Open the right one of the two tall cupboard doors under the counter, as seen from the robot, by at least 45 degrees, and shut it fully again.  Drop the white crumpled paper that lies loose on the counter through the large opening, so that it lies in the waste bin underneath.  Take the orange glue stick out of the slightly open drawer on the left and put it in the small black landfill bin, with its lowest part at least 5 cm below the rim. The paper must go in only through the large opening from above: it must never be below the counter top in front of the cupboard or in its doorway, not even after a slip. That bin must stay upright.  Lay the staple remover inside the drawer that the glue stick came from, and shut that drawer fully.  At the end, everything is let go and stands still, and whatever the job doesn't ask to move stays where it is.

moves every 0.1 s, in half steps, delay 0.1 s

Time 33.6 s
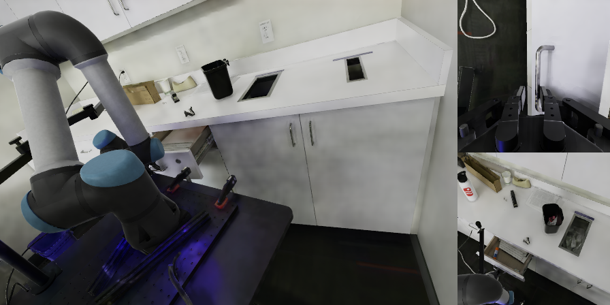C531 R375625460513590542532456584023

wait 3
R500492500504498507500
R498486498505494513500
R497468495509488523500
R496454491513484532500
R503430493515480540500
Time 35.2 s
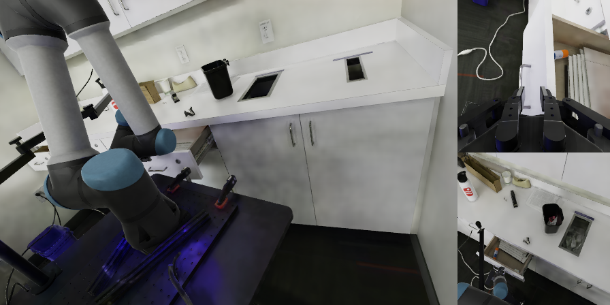C531 R378602461464579549533462586023

R511464565474496520509
R510476578467500516509
R507484587460500513505
R505500602452504507508
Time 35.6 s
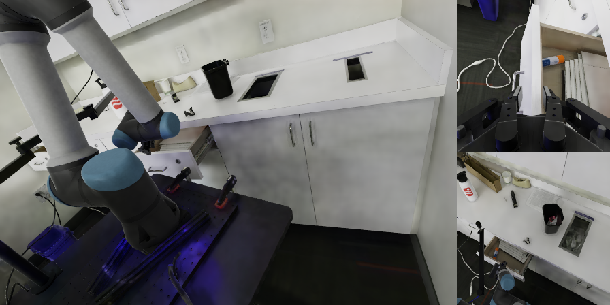C531 R379598468456581539535476591032

R503514612445506502507
R500540615441510491510
R498564615440512481508
R496570597450512477508
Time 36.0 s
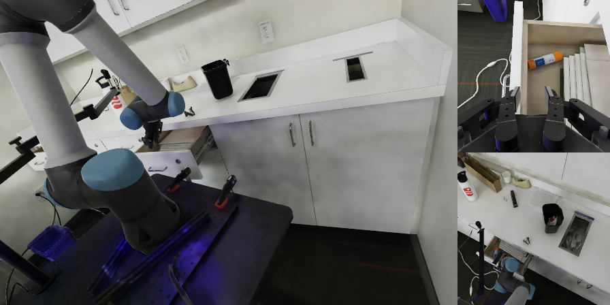C531 R379601481457588520537497593039

R496572581459510474506
R496554556473508480500
R498536535483504488500
R499520521492502492500
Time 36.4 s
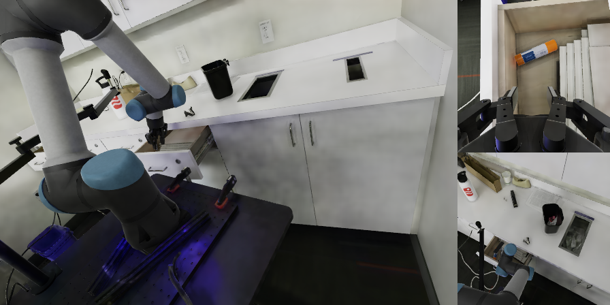C531 R378609490466594507541508591044

R501510512
R502506508
R501502506
R501502504
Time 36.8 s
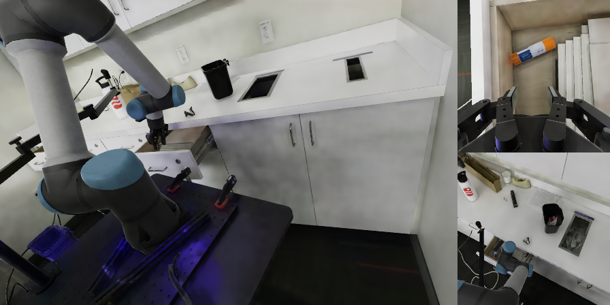C531 R378610491468594505542509590044

hold
hold
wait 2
R493502504497512503500
R487504505495522503500
